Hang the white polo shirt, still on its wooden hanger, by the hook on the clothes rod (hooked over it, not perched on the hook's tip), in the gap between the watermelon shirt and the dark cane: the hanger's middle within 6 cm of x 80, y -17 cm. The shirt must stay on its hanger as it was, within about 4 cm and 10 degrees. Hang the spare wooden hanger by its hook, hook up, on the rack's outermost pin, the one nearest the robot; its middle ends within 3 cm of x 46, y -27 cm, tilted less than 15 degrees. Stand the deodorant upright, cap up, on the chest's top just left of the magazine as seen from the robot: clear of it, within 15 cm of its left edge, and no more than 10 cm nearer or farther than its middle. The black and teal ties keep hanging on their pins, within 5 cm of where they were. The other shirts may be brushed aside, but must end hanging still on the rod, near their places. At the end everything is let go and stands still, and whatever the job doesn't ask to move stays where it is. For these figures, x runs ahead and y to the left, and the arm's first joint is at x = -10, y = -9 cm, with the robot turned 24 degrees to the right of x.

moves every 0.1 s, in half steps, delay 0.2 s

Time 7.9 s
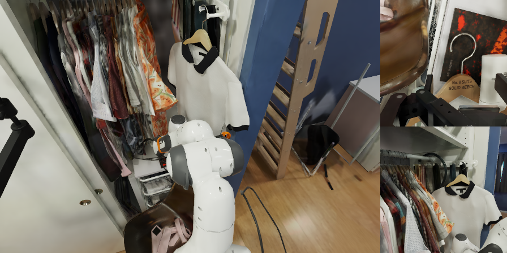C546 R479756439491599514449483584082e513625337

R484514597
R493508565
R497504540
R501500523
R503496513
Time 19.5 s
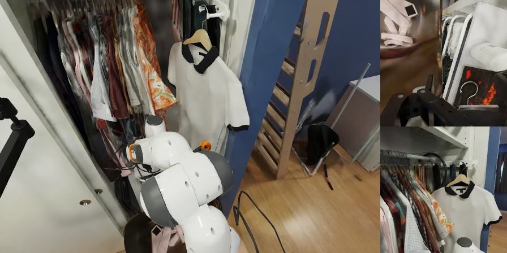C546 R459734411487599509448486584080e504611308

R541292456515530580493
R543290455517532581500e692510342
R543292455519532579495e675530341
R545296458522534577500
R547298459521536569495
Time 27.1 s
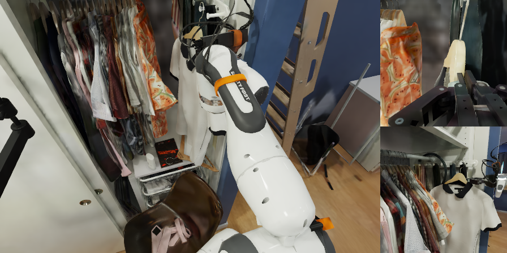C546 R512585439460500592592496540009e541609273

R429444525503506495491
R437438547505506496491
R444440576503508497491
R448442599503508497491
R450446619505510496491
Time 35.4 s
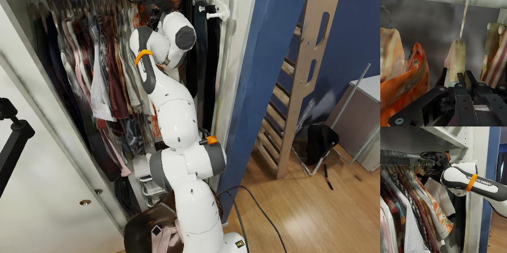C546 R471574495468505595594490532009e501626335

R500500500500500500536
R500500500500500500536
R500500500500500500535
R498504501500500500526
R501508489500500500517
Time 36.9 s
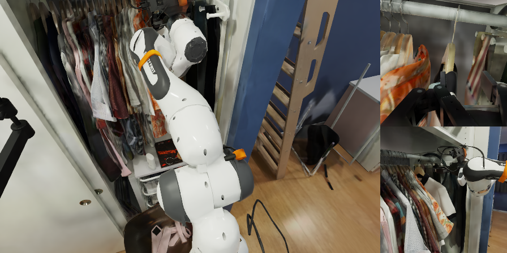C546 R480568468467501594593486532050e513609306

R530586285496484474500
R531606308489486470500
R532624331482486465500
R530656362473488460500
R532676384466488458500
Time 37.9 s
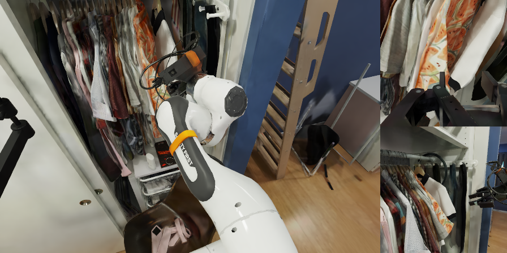C546 R489611412455541580575469558052e534615250

R525682470460490461500
R520682493460490463500
R516684512458488465500
R514684528458488465500
R515686538457488463500
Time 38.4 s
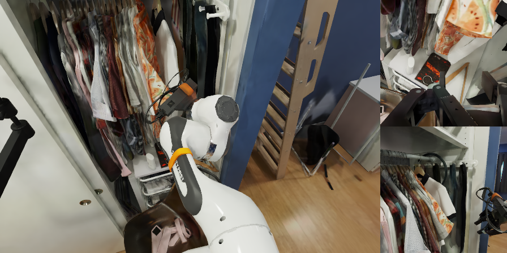C546 R493648402463571560564472571052e529616246

R514688543456488465500
R513688545456486465500
R512686548455486467500
R511684552454486469500
R514678565456488472500
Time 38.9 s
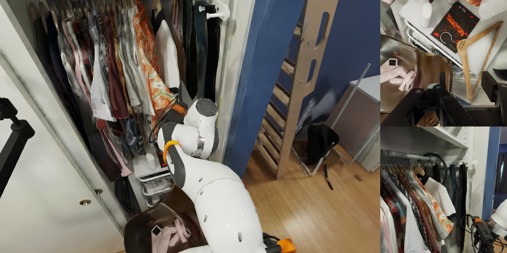C546 R495686402478591534554482582052e523609263

R516676576462490475500
R522670598469494480500
R526668615476494484500
R534664635484496490500
R539664647489498494500
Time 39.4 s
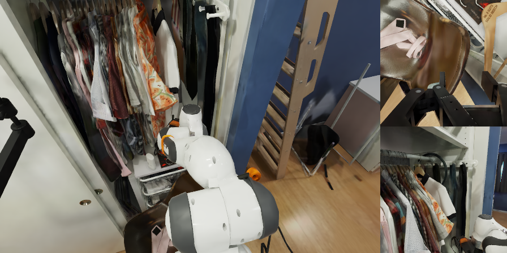C546 R499720408494600508546495589052e518607294

R540660649492498497500
R540658646493496498500
R533642631496496498500
R526630618
R518602596e513588606
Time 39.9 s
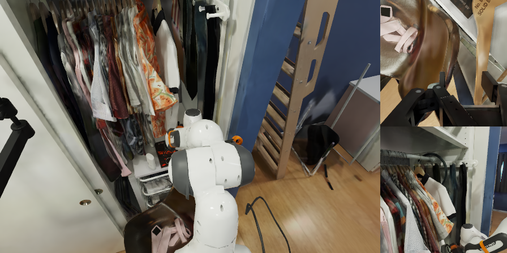C546 R506748426499600499546501589052e516617326

R512576577501494502500e513572579
R506544559503494503500
R500522545504496505500
R496508535505496503500
R497502530505496503500
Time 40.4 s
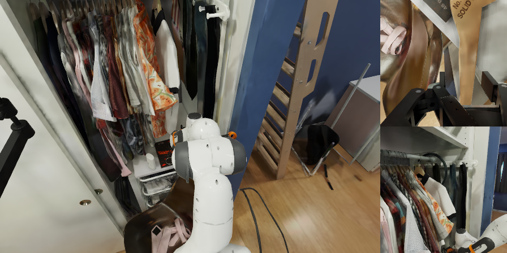C546 R509765436501600497546503589052e517629342

R497504527504496505500
R498504525
R500506521
R500508516
R499508508
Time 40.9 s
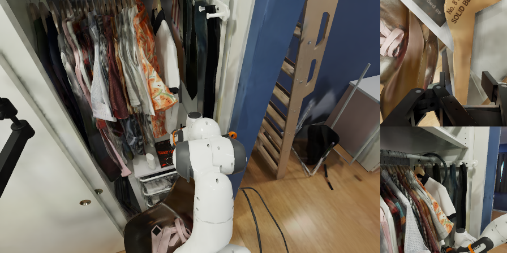C546 R509765439500600498545502589052e517631343

R497504503
R496500501
R496498498
R499496498
R500496497
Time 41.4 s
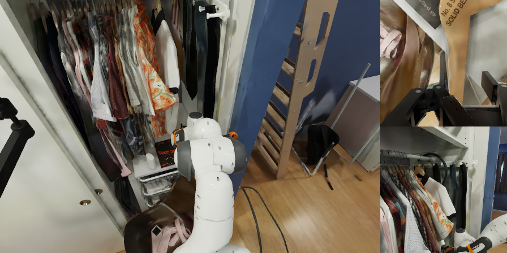C546 R509766441499600499544502590052e518632345

R500498497
R500498497
R500498497
R499498496
R499498496
R500498497
R500498497
R500498497
R500498497
R500498497
R502498496
R500506494
R502516493
R501530492
R502544493
R500554497
R500558500
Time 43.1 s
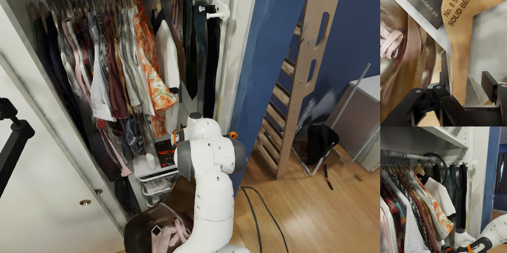C546 R509767440499600498544502590052e518632345

R503552503
R501544504
R501530507
R502518509
R501512510
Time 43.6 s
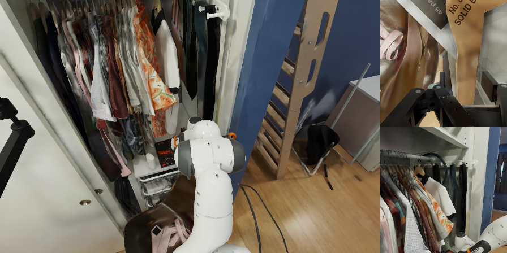C546 R509774438499600497544503590052e518635347

R501510510
R501510510503500497460
R501510510503500497460
R501510507500500497460
R500510506500500497461
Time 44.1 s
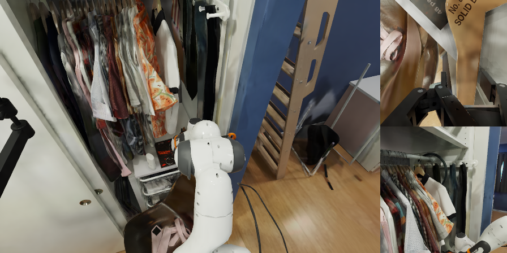C546 R509775438499600498544502590044e518636348

R500508506500500497470
R498506504500500497472
R500506503500500497472
R500506503500500497472
R500506503
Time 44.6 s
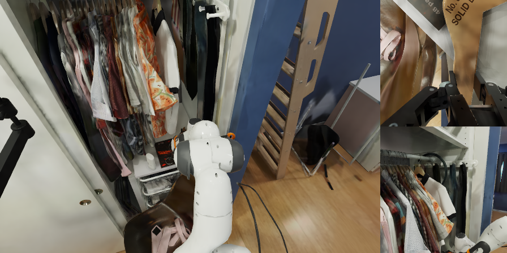C546 R509776439499600498544502590028e517636348

R501506502
R501506502
R501506502
R500506500
R502506499
R502496499
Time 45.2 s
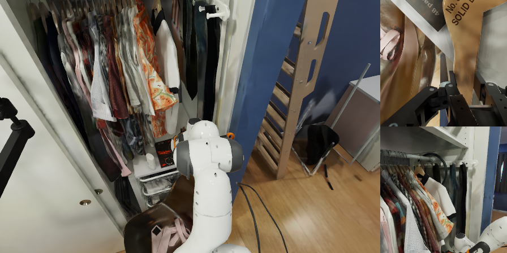C546 R509776439500600499543501590028e517636348

R500484497
R500470482
R500454463
R496444426499500498490
R495434388
R493430349500496497490
R493428322502494496490
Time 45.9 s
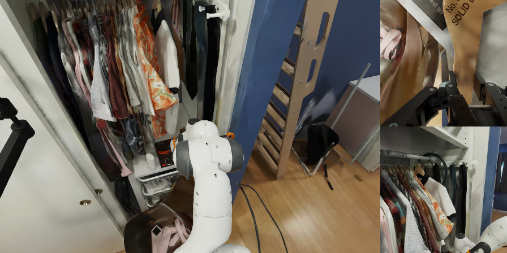C546 R508775437500600498543502590028e517634346

R497418308502490496490
R500408303503484495490
R506386306505474493490
R510368311505466493490
R513348318505456490490
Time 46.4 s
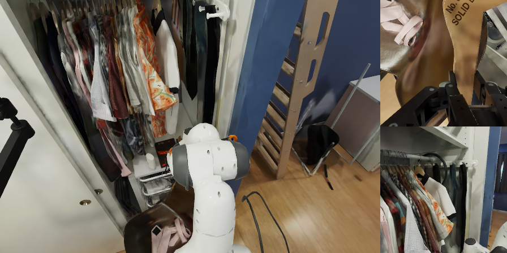C546 R506767411503600497537502593028e516620330

R517338320504448489490
R522332337501442483490
R522334353498440480490
R523336387496436474490
R523342414491432468490
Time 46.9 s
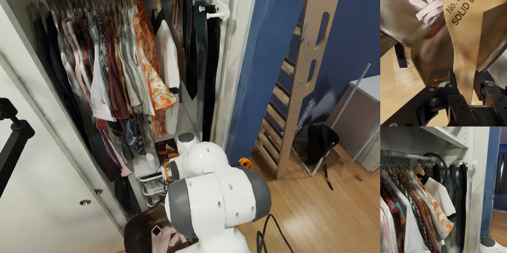C546 R507744386510599498510501600028e517607296

R524348442488428462490
R522352462486428459490
R521352476483428456490
R520352483480428456490
R519352486479428455490
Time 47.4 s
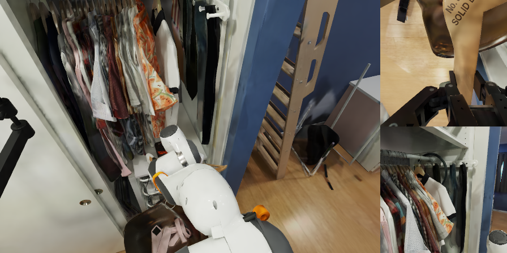C546 R509717375531595501468509594028e520607268

R521350487479428455490
R521350487479428455490
R519350486478428453490
R522348486473432451490
R526346488471436448490
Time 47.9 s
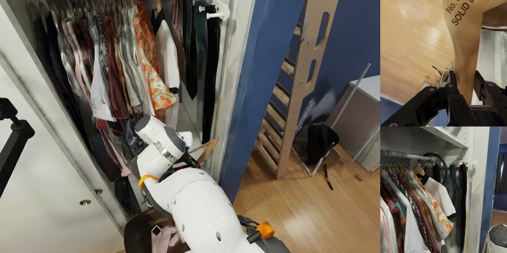C546 R510691377553584511435532569028e522609261

R530342492464444447490
R533340498458452443490
R534338505452458439490
R532338509447464437490
R529342515445468437490
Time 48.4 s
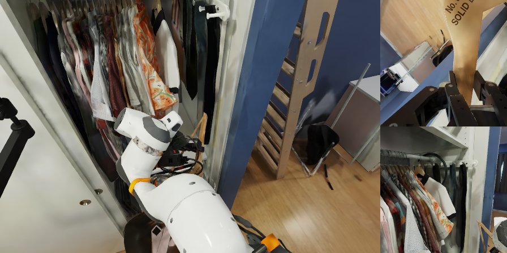C546 R513663378572566522431564533028e523609259

R527342519443470435490
R527342519443470435490
R526340517443470435490
R524340516445472437490
R523338514446474436490e485502492
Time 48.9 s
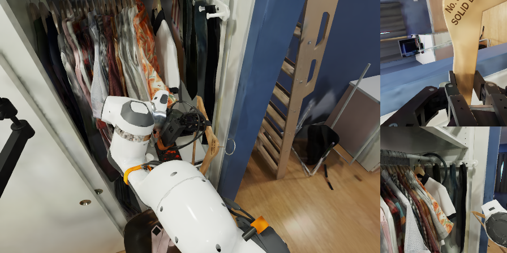C546 R519634384588540524460591495028e520608265

R518346532447482440490e478498514
R512352550450490443490
R500374585455500452490
R491392614460508458490
R477422637468512470490
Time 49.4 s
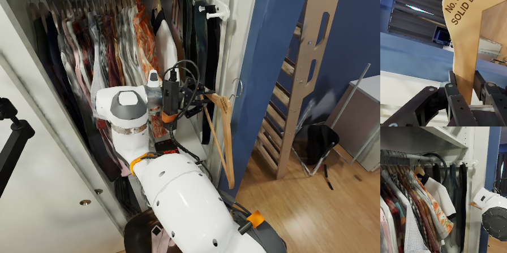C546 R522607392594513531499593463028e517607270

R468444648476514479490
R461464649482512489490
R456476647488512495490
R460482636492510499490
R462484626494510502490
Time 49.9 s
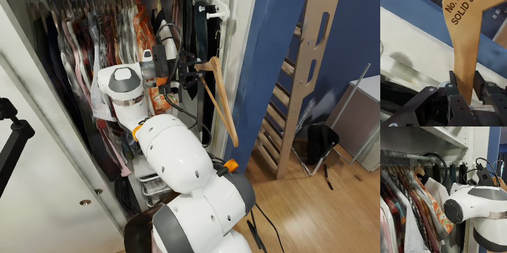C546 R516596418596499529516586451028e510607296

R469484604494508505490
R473484588494508505490
R481482560495508507490
R486480539495508507490
R495480518494508505490
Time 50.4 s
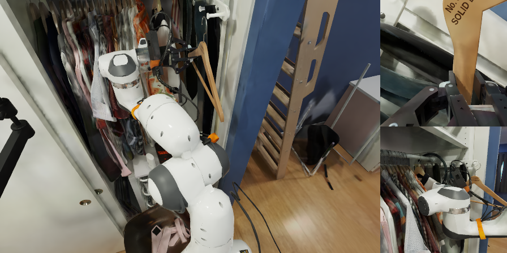C546 R509596442596498528517585450028e502617322

R501480502495506504490
R505478490495506504490
R507476483494504502490
R507476481496504501490
R507478481494504500490
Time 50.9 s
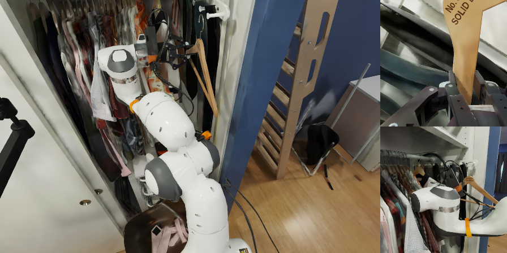C546 R507597448596500527514585449028e498623330

R505482485
R502488490
R500494494
hold
hold
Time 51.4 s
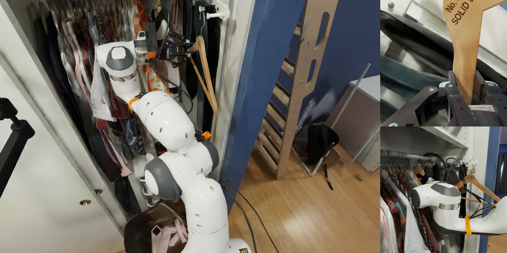C546 R507594446597501525513584447028e498623330

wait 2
R507500502
R510500502500496500490
R518502505499492498490
R526504509499488498490
R530506510499484498490
R532510506500482500490
R527518500501482502490
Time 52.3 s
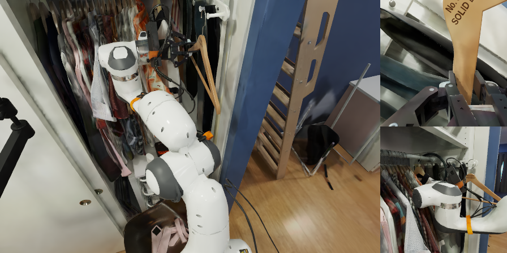C546 R509593447596500526515583446028e499622329

R522524494503484503490
R515526492503486503490
R509528492503490503490
R506524492503492503490
R506520495504494505490
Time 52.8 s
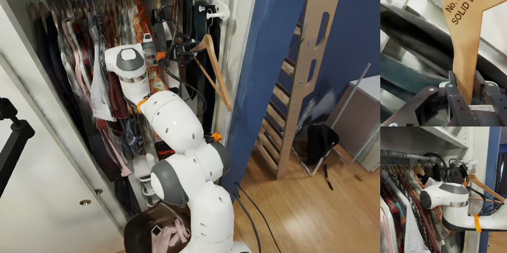C546 R513594449594499533519582447028e504618324

R506516495502494506490
R507514496502494506490
R507514496502494506490
R507514496504496507490
R507510496502496506490
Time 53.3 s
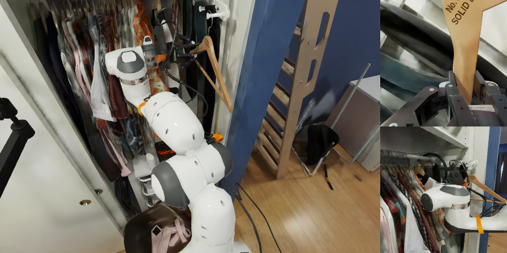C546 R513596449594498534521582447028e505616322

R505508496
R503508497
R502508499
R501508502
R500508503
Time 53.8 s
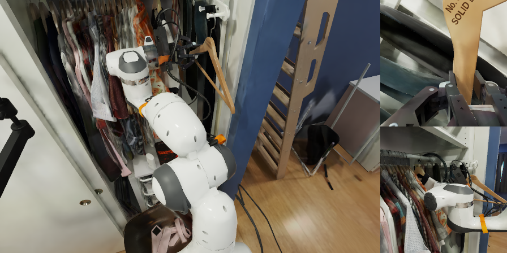C546 R514596448593500537520583448028e506615320

R500508503
R500508503
R500508503501502502526
R500508503501502502526
R500508503501502502526
R500500503499502498518
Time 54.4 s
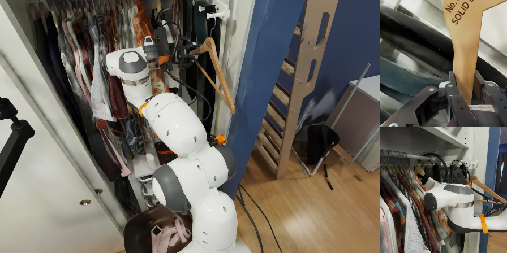C546 R514597448593500537520584449031e506615319

R490494498499502498510
R478490493
R463490479
R447490467
R446492441
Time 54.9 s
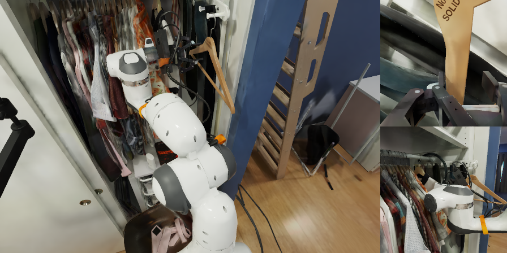C546 R513598447593501536519584449054e506614319

R449492420
R467494390
R483494366
R495492355
R503490351
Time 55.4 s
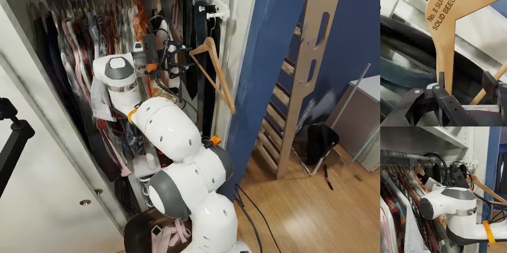C546 R504599437593503536517584449054e504613314

R505492373500498494500
R507494393499498493500
R506496431499498493500
R503496460500498494500
R500496482
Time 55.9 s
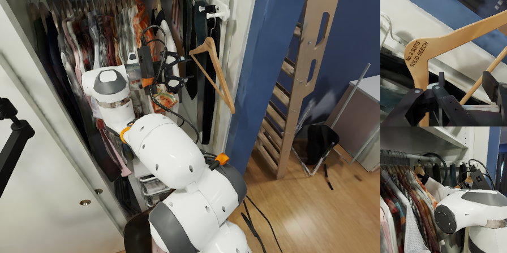C546 R504599416593503535517584448054e508607296

R496496493
R496494495
R496490495
R496490495
R496490498
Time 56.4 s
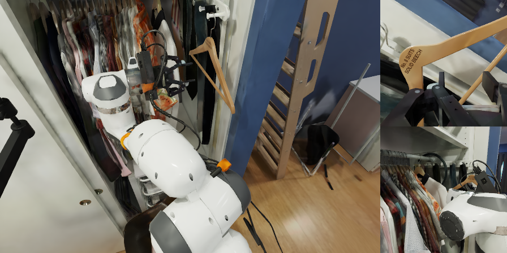C546 R505599412594501535518584448054e509606292

R494494500
R496496501
hold
hold
hold
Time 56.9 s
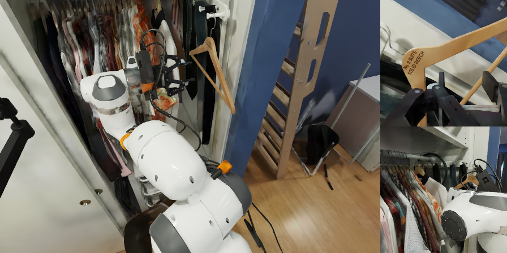C546 R505598412593501536519584449054e509606291

hold
hold
hold
hold
hold
hold
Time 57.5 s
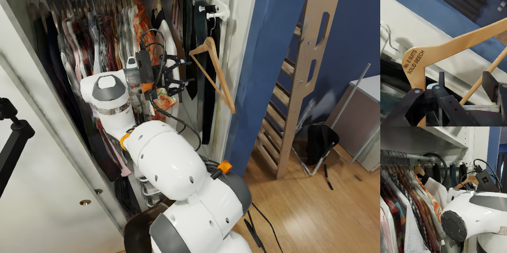C546 R505598412593501536519584449054e509606291

hold
hold
hold
hold
hold
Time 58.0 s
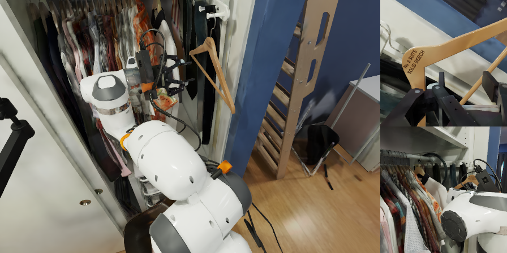C546 R505598412593501536519584448054e509606291

done
